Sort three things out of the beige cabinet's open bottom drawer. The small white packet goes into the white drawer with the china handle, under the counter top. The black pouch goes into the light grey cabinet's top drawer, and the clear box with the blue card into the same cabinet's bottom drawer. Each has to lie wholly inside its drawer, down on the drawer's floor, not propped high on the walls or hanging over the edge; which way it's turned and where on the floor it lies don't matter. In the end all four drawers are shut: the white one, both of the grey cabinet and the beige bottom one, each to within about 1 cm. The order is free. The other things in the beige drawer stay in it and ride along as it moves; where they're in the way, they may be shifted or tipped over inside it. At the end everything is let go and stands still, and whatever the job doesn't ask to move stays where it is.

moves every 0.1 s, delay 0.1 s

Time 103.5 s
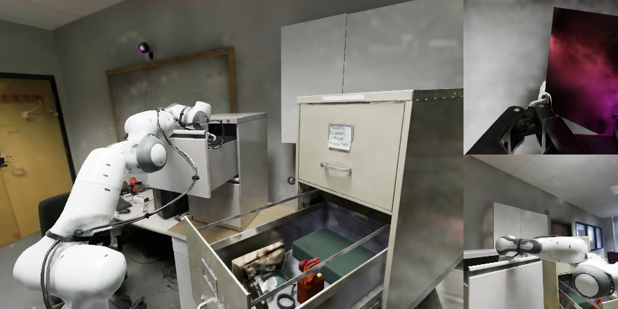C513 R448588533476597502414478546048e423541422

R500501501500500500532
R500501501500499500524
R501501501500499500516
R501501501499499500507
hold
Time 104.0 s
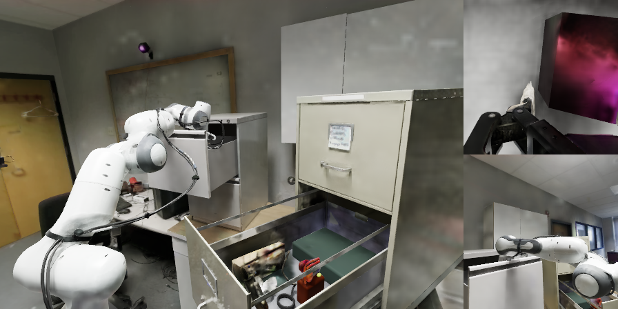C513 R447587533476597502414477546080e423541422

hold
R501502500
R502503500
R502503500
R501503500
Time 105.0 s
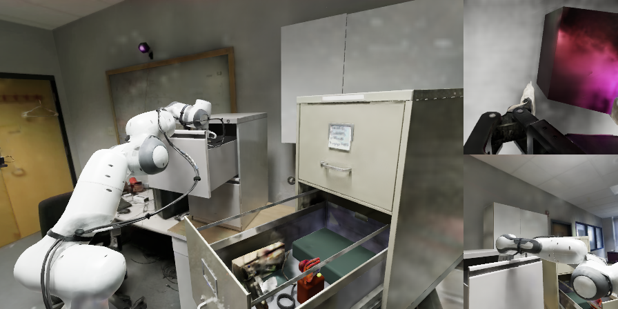C513 R450581535478597506413477544080e424541422

R516412511520501490500
R513407507521501488500
R505408494520501486500
R498411483519501484500
R486420465517501483500
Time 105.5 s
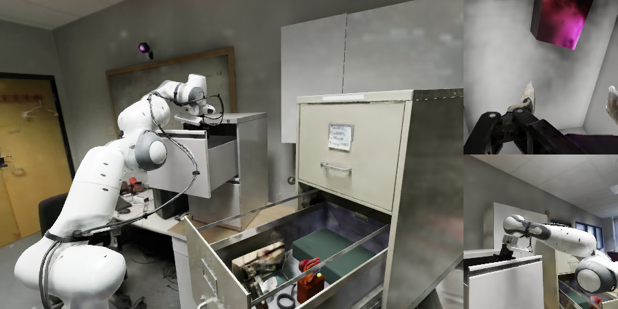C513 R455548539491594532411478541080e422534414

R475430450515501483500
R465445433513502483500
R458461421512503484500
R451489412509503485500
R447517409506503485500
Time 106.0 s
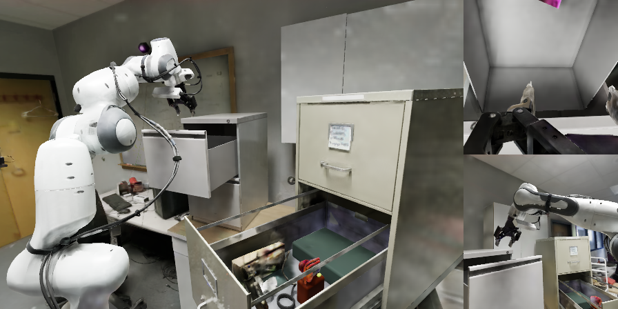C513 R445510525516583554410491542080e411516388

R443541411505503483500
R439554412506503481500
R448574424505503483500
R460591436503502485500
R483613459500502489500
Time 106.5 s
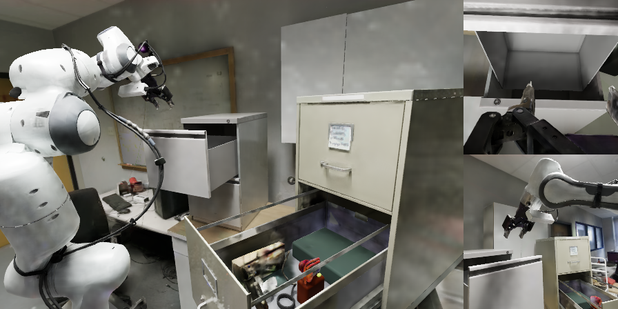C513 R426510502535572560413503549080e406510356

R503619481500501492500
R515599496502501495500
R518579503503500496500e492503487
R514549506503499497500
R510528510503498498500
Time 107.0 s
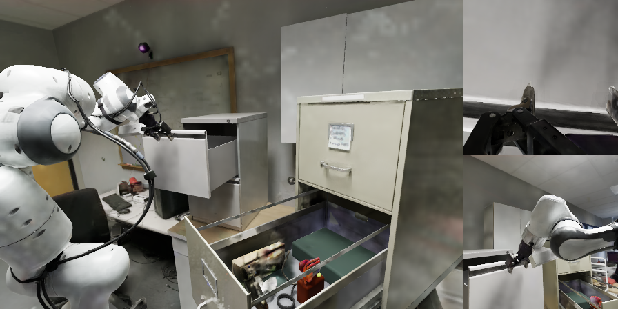C513 R430544501541571556415508552080e405511346

R506513512503498498500
R504506514503498498500
R506503519503498498500
R510502527503498498500
R519502544503498498500
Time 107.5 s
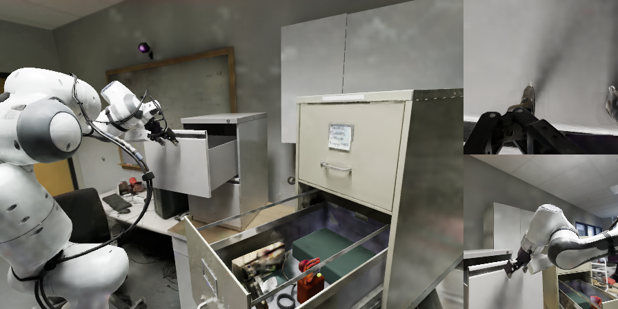C513 R433547504541571557415508552080e404511351

R526502559502497498500
R533502572502497498500
R537502580502497497500
R539502584502497497500
R539502585501496498500
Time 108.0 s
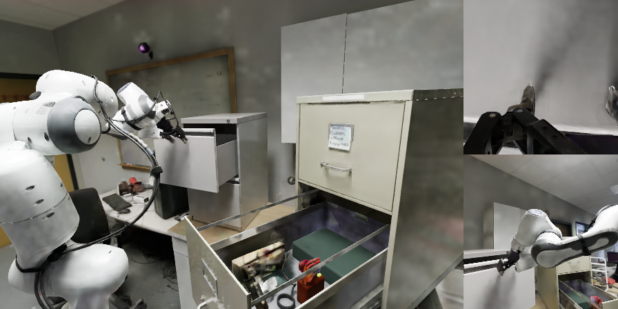C513 R443547523543570557416508553080e407511367

R539502584501496498500
R538502583501496498500
R538501583501496498500
R537501582501496497500
R532501573501497497500
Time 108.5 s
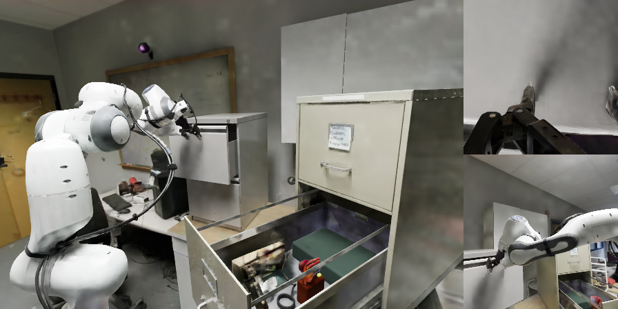C513 R456548547541571558415507553080e411517392

R527501563501497497500
R520500549500497497500
R514499538500497497500
R510497530500497497500
R507497526500497497500
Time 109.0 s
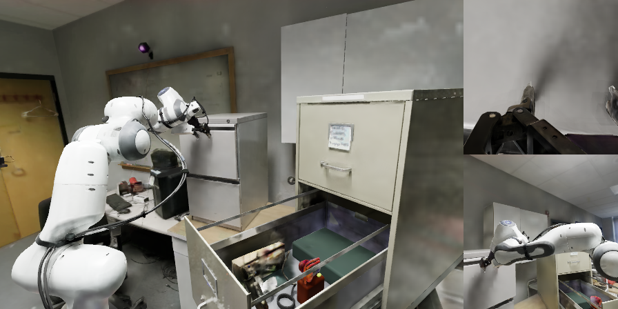C513 R465549563542570558416507553080e415528410

R506497524500496498500
R506497524500496498500
R504497519501496498500
R502497515501496497500
R500497511501496497500
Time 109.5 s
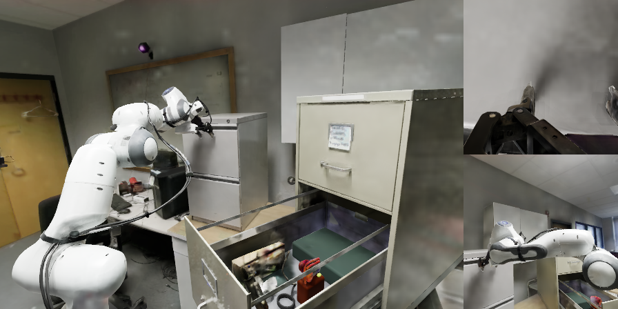C513 R468549567542571557416508553080e417533417

R500497511502496498500
R499497511502497498500
R500497511502497498500
R500497511503497497500
R500497511503496497500
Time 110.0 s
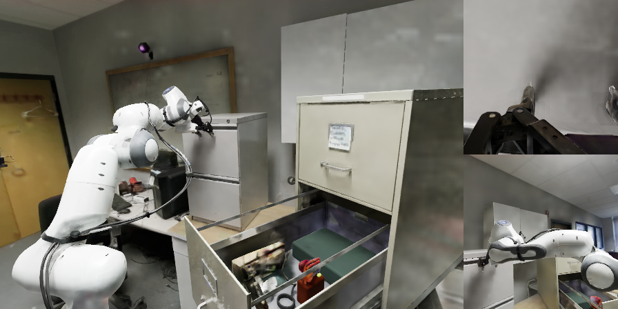C513 R468549567542572556416508553080e417534417

R500497511503496497500
R500497511503496497500
R500497511503496497500
R500497511503496497500
R500497511503496497500
R493499494503496497500
R487501478502496497500
R480516466498494493500
R475531453493494489500
R470552450486492483500
